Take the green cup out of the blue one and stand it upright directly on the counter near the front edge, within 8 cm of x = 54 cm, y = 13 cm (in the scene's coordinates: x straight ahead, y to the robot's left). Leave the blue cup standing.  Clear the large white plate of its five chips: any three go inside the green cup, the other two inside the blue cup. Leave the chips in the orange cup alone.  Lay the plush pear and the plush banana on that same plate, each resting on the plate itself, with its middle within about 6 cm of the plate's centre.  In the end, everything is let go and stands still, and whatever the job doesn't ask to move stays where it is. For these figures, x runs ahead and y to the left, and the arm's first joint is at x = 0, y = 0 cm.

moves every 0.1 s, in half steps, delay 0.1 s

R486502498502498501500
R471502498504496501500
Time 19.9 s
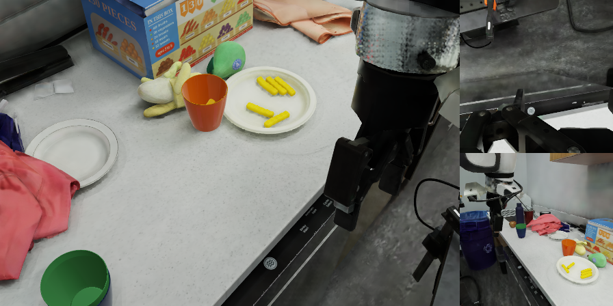C550 R533609318495594468428474435088e641512292

R431504493508488500500
R394508492512484502500
R350512490516476501500
R323518490521472500500
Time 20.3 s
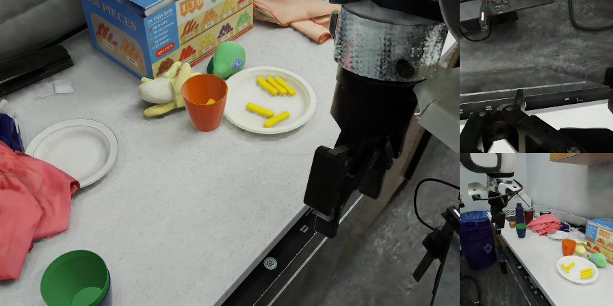C550 R525609316495595471432475431088e636511294

R307522489521470498500
R299524488522470496500
R294524489521472498500
R290522490521472498500
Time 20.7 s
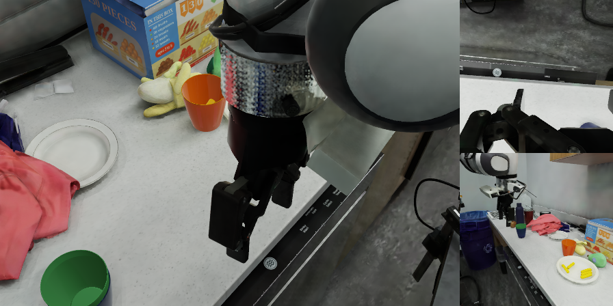C550 R497611313499598483446485417088e611511302

R289520492521472500500
R290518490521472500500
R306516491519476500500
R325514492518478497500
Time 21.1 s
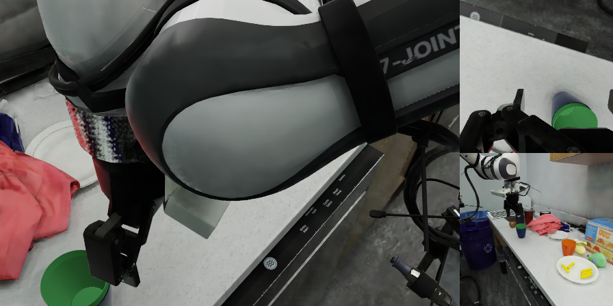C550 R469614310499600494461494408088e588518307

R365510496514484496500
R398506500509490497500
R438500504507496498500
R467494507
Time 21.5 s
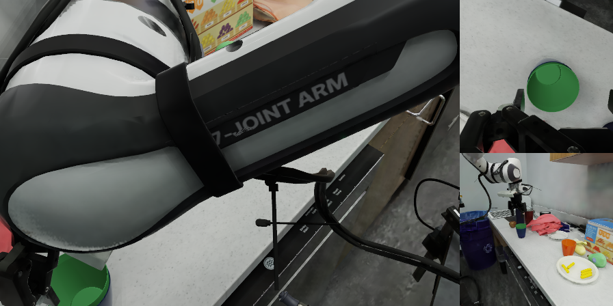C550 R453616309499600498468498405088e573527309

R485492508
R496490507
R500492506
R499496504
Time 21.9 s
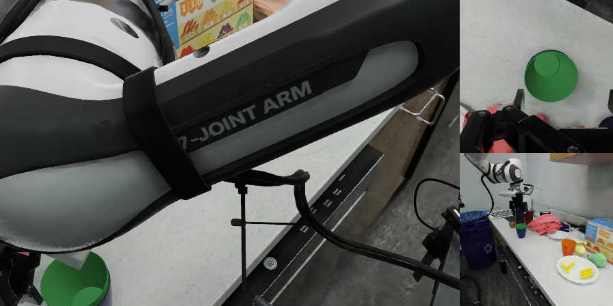C550 R450615309499600500468499405088e570529309

hold
hold
hold
hold
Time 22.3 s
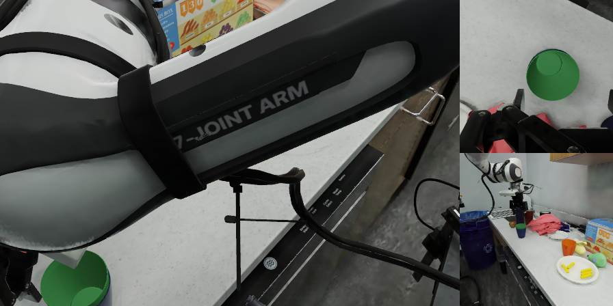C550 R450615310500600500468500405088e570530309

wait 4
R501510502
R501522504
R501548509
R498566512
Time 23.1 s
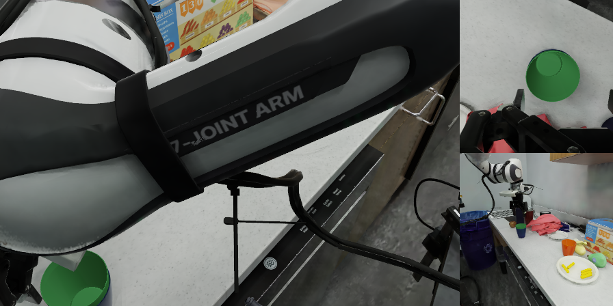C550 R450617310501600500468501405088e569531310

R497572516
R496558513
R498548512
R499540510
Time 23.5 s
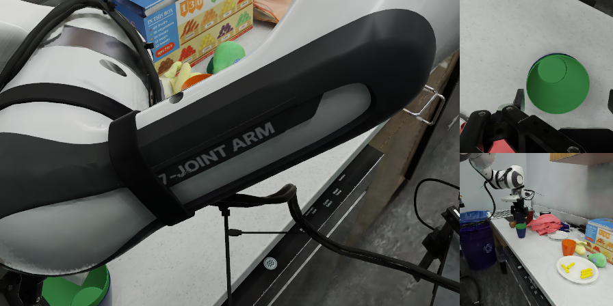C550 R450626311502600500468501405088e566533310

R500534508
R501532509
R501530509
R501524509
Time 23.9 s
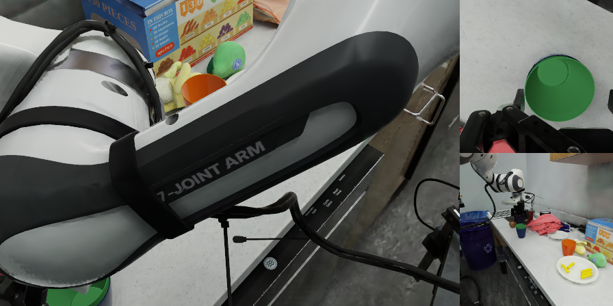C550 R450630310502600500468501405088e565534311

R501522509
R501522509
R501524511
R501524511
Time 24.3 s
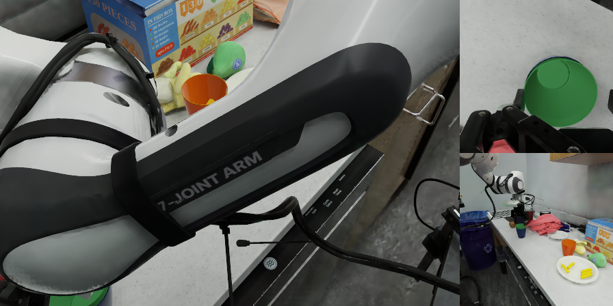C550 R450632310502600500468500405088e565534311

R501520511
R501514509
R502512507
R502512507
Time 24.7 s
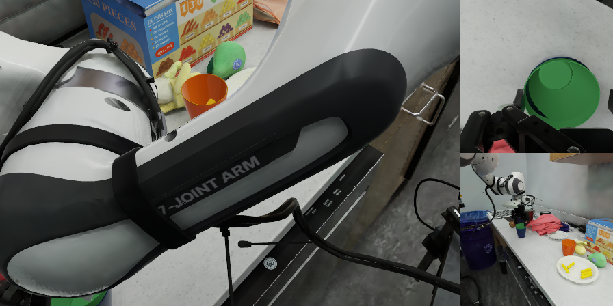C550 R449633311502600500468501405088e565535311

R505512506
R508512502
R509510499
R508510494
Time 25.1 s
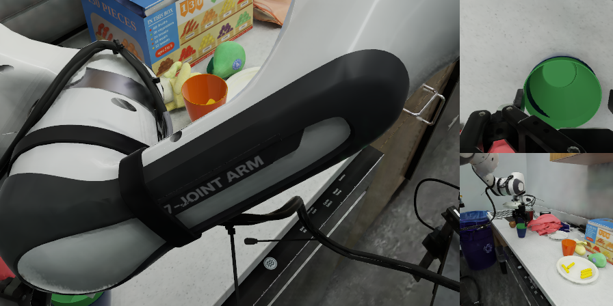C550 R449634312499600501468501405088e565534311

R506508494
R506508494
R506508494
R504508493
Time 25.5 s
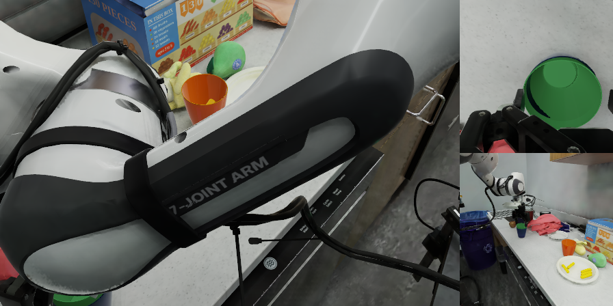C550 R450634312499600501468501405088e566533311

R504508495
R504508495
R504508495
R504508495
R504508495
R504508495
R502498494
R502490494
R502462494
R502434494
R504406495
R504384495
R504392493
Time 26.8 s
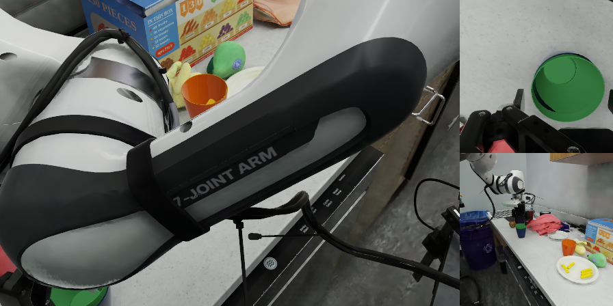C550 R449629313498600502468501405088e567532310

R503410490495500494500
R504440489495498494500
R501462490495498494500
R499474489495498496500
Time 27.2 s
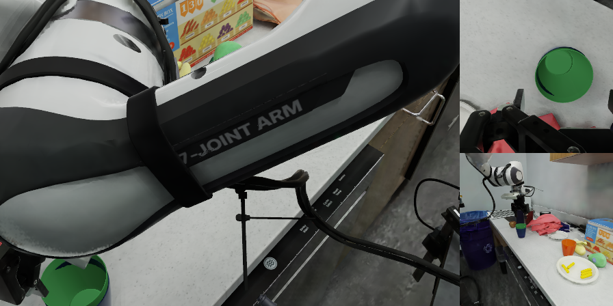C550 R450619313498600503467502406088e570530310

R499476489495498496500
R499476491495498496500
R499476491495498496500
R499478491495498496500
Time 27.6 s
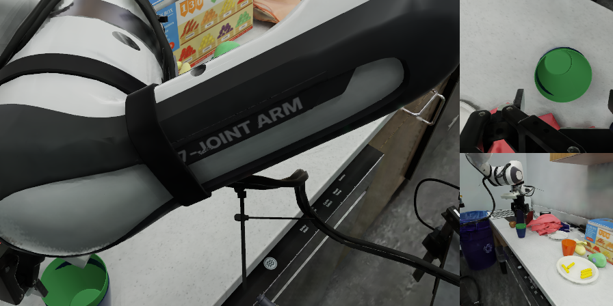C550 R450618312499600502467502406088e570530310

R498484493
R499492498
hold
R498506499
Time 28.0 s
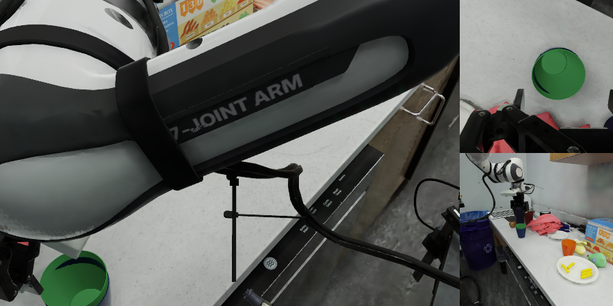C550 R450615312500600500468500405088e569530310

R498508501
R498506501
hold
hold
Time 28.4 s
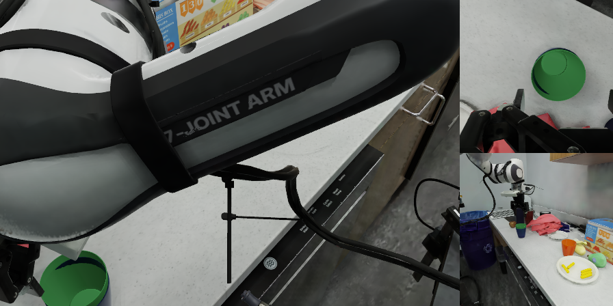C550 R450616312500600500468500405088e569530310

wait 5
R502510501
R502522501
R500546500
R500564500
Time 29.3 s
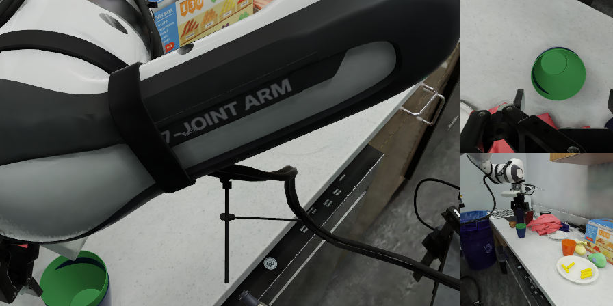C550 R450617312501600500468500405088e568531310

R498572499
R498558501
R499548502
R501538504
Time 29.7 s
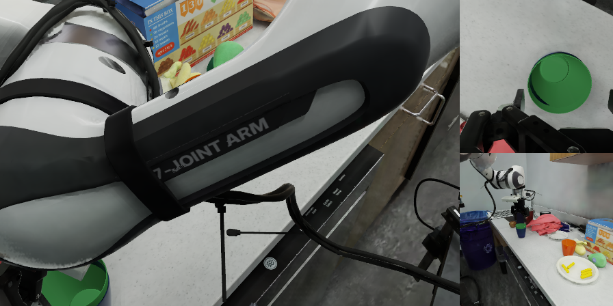C550 R450626311502600499468500405088e566533310

R501534504
R503532505
R502530507
R502528507
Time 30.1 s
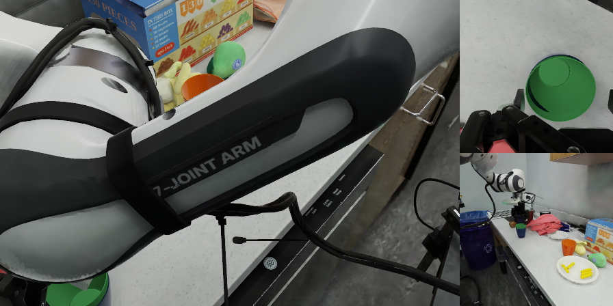C550 R450630311502600498468499405088e565534311

R500528506
R500528506
R500524506
R501518509
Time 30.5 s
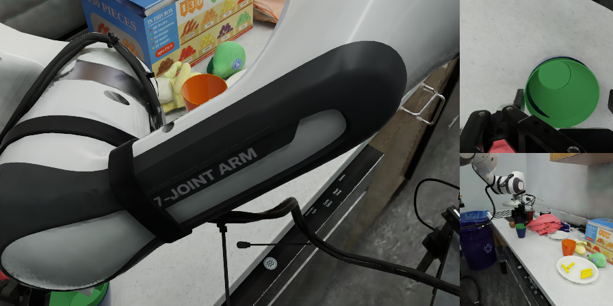C550 R450633310502600498468499405088e565535311

R501512509
R502512507
R502512507
R502512507
R504512507
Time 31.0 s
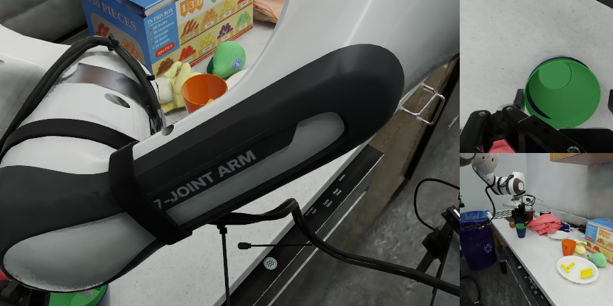C550 R449633311501600498468499405088e565535311

R507512504
R508510502
R506506500
R501494502
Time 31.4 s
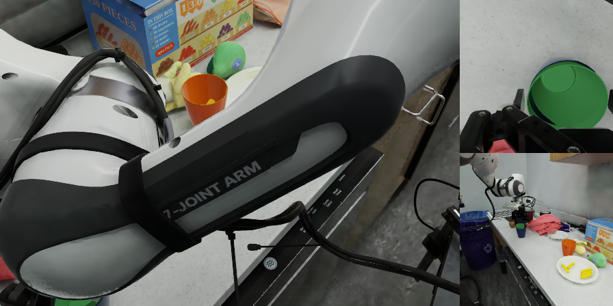C550 R450636311501600499469499405088e565534311

R497486503
R497484503
R498486501
R498492499
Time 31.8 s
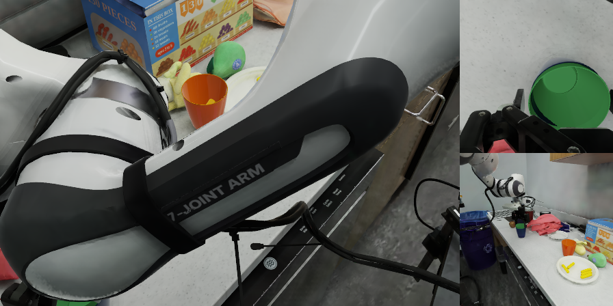C550 R450635312500600500468500405088e565534311

hold
hold
hold
hold
R502502501499500498461
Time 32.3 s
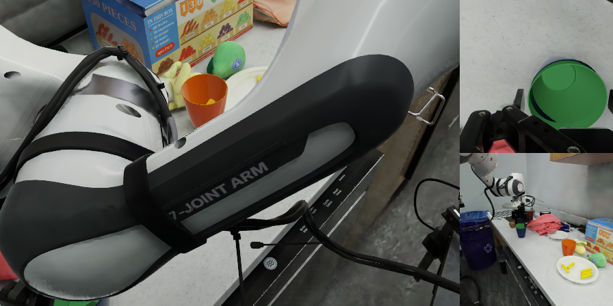C550 R450634311499600500468500405088e566534310

R500502500499500498461
R500502500499500498464
R500502500499500498471
R498502499499500498471
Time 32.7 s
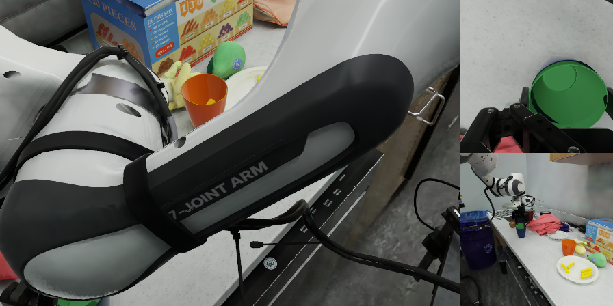C550 R450634312500600500468500405078e566534310

R496502499500500500471
R494502498
R494502498
R494502498
R494502498
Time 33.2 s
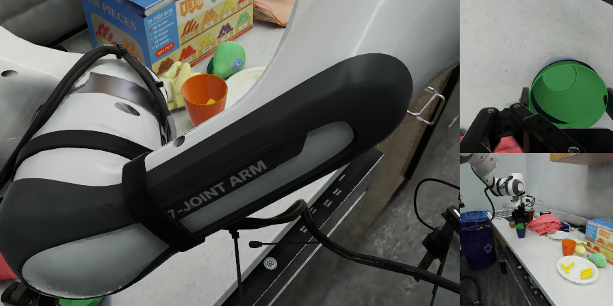C550 R450634312501600500468501405078e565534310

R496490499
R498478499
R498454499
R502432499
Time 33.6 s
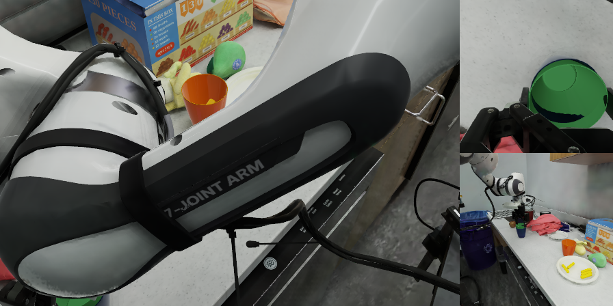C550 R449633312500600500468500405078e565534310

R504404499
R509384499
R527388508
R543400517
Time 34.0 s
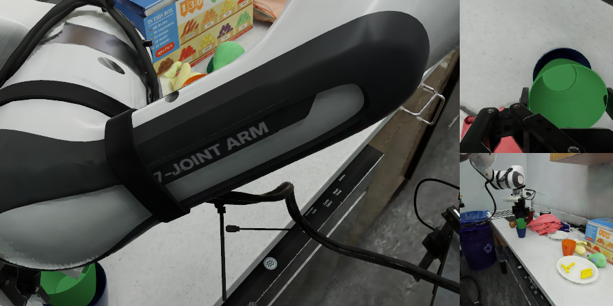C550 R448620313500600502467501406078e568532310

R578434540
R604462563
R636486583494498498490
R656496592494498498490
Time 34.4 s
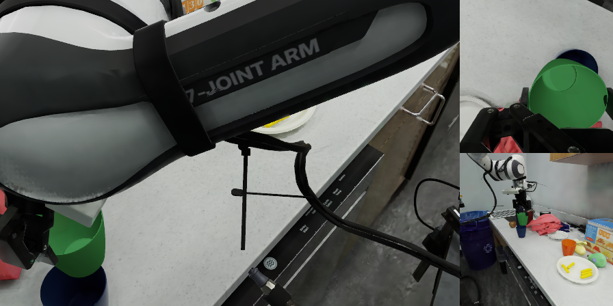C550 R457612321501600502467503406078e575526311

R662506593495496503490
R663512588496496505490
R651524573496496507490
R634530560498496508490
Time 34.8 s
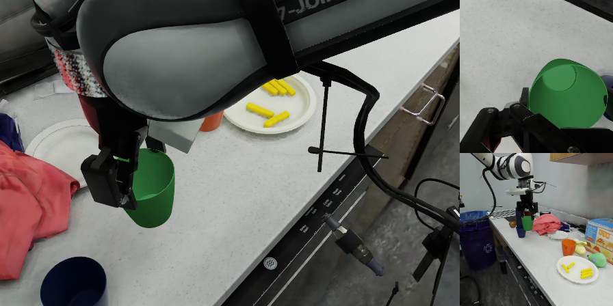C550 R476613338504600501467502406078e587519312

R603530538498496508490
R578524520498498508490
R549514503498498508490
R531504495497498510490
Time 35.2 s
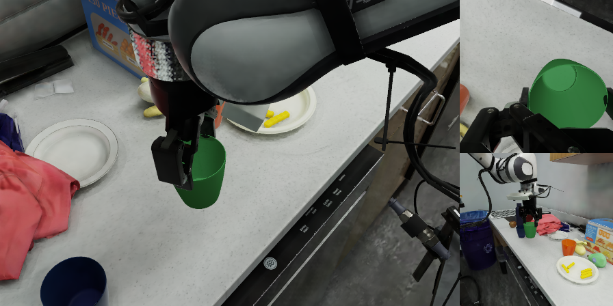C550 R487617344504600501467503406078e595515311

R519498491497496510490
R515496492497496510490
R514496494498496508490
R514498494498498508490
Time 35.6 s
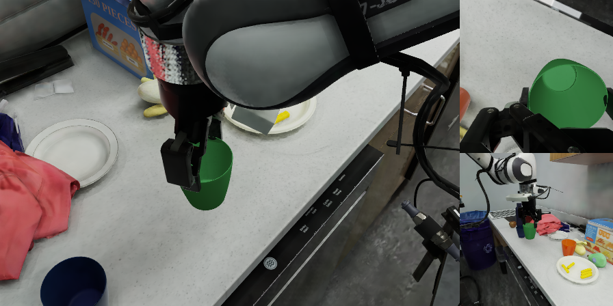C550 R488618343503600501467502406078e597514310

R514498496498498506490
R513500498
R509502499
R505502497
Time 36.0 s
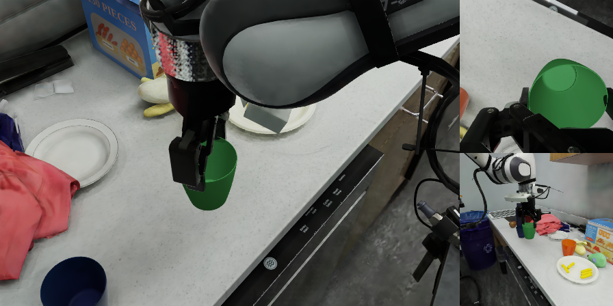C550 R490617343500600501468501405078e599513309

hold
R496502499
R494502500
R494502500
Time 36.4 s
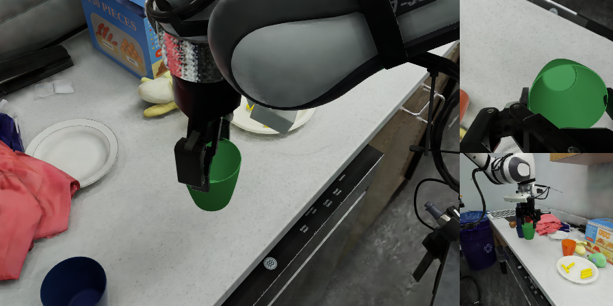C550 R491618343500600500468500405078e600513309

R494502500
R494502500
R494502500
R494502500
R494500500
R493514502
R494528505
R494552505
R498568508
R502574507
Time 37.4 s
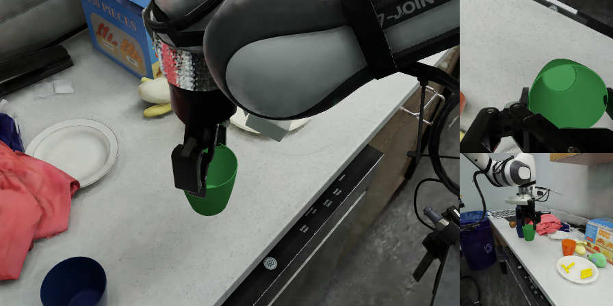C550 R489623343500600500468500405078e597514310

R506560506
R506548506
R509538505
R509530505
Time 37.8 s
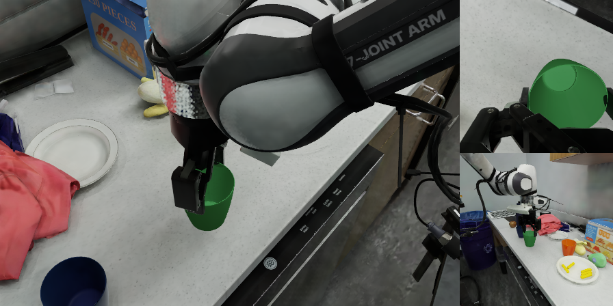C550 R489631343500600499468499405078e594516312

R509528505
R511524505
R511518505
R511518505
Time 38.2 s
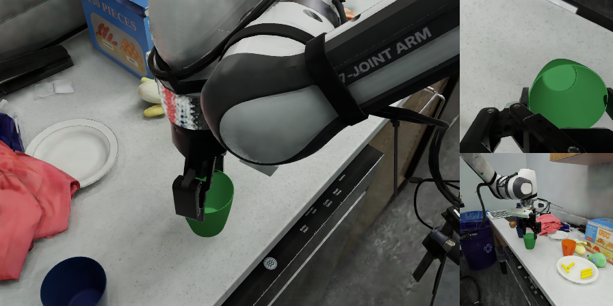C550 R489635343500600499468499405078e592516313

R510518507
R510520507
R510516507
R510512507
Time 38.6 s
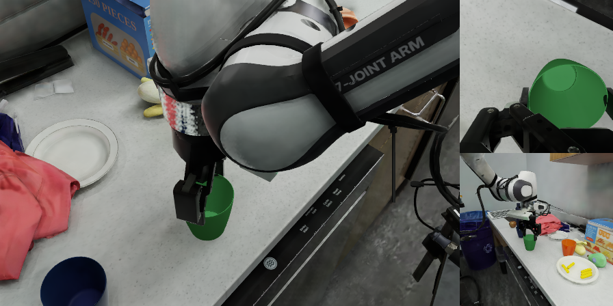C550 R489637343500600499468499405078e591517313

R510506507
R510504507502500499514
R510502507502500499510
R511502505502500499510
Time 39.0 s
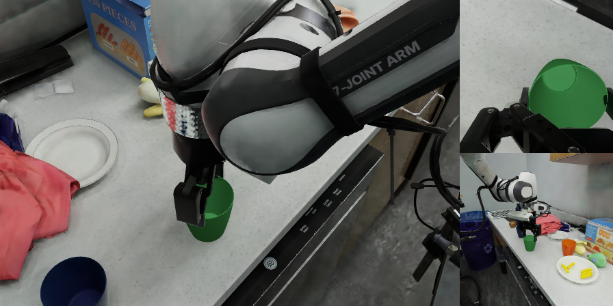C550 R489638343500600499468499405085e591517313

R509500505
R504498501
R502496501
R500494500
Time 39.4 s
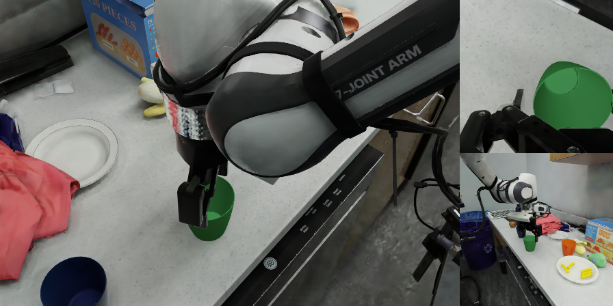C550 R490639344500600500468500405088e591517314

R501494498
R501494498
R501496498
hold
hold
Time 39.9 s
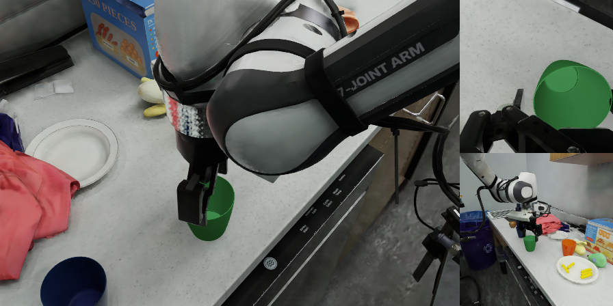C550 R490638344500600500468500405088e592517313

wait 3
R501488498
R502476501
R503444503
R506414506
R518404529499506498493
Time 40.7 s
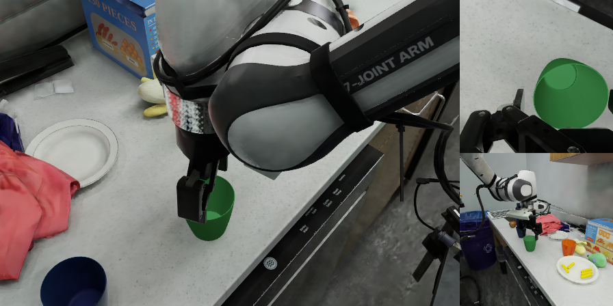C550 R490633344499600501468500405088e594516312

R527406550499510498493
R544436589497522497481
R559464616496528499486
R567488638494534498475
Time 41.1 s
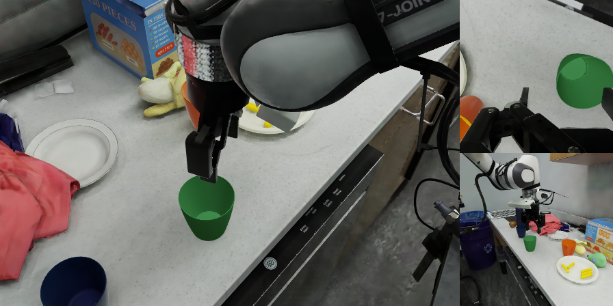C550 R496621356499600502459502409068e600513312

R571500643494536498485
R572504639494536498472
R569504636494534498481
R563508634492540498471
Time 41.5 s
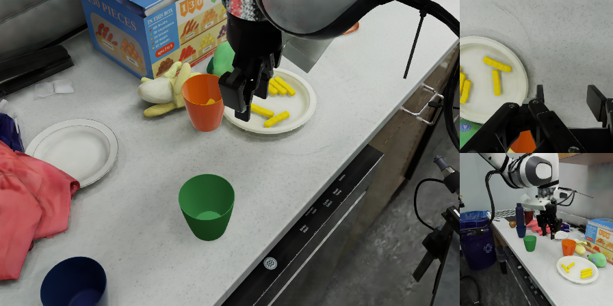C550 R509621379500600503443502418041e603513315

R558512637492544500480
R553526642492540500482
R548538642492532500490
R538548629494526500500
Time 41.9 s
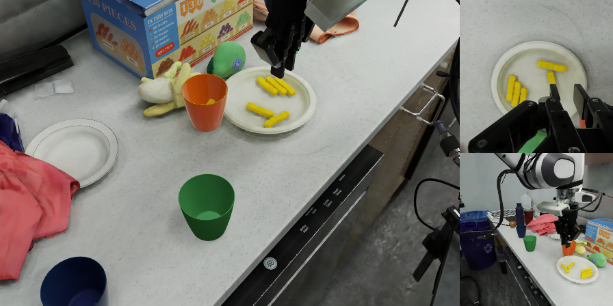C550 R522623400500600503427502432020e602514320

R527552617494522500500
R508546588495516503500
R496538568494510505500
R483524543496504505500
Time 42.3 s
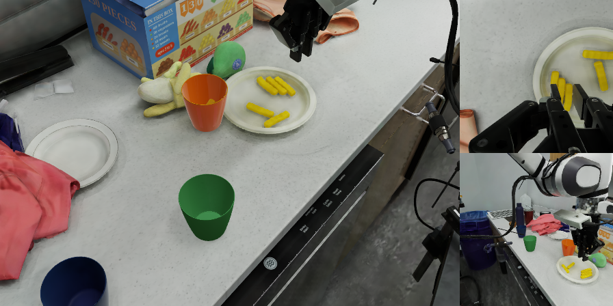C550 R529629414502600501419503441020e599517326

R477514526
R476508518
R477506514496498505500
R477506514496498505500
